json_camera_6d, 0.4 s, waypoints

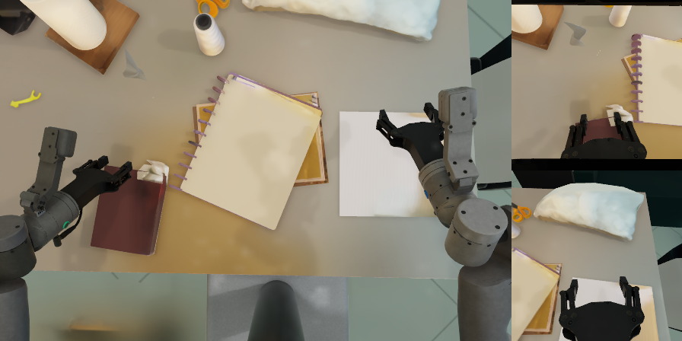R 262 -100 703, -9 -72 69, 99 -15 -3, 72. L -274 -12 785, 31 -49 82, 95 21 -24, 47. Camera 861, -5 -9 -99
{"right": {"position": [0.262, -0.100, 0.703], "rotation": [-0.121, -0.681, -0.722, 0.989, -0.148, -0.026], "gripper": 0.072}, "left": {"position": [-0.274, -0.012, 0.785], "rotation": [0.050, -0.849, -0.525, 0.948, 0.206, -0.243], "gripper": 0.047}}

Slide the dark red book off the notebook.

{"right": {"position": [0.262, -0.100, 0.703], "rotation": [-0.121, -0.681, -0.722, 0.989, -0.148, -0.026], "gripper": 0.072}, "left": {"position": [-0.245, -0.037, 0.796], "rotation": [0.107, -0.899, -0.425, 0.961, 0.203, -0.187], "gripper": 0.046}}
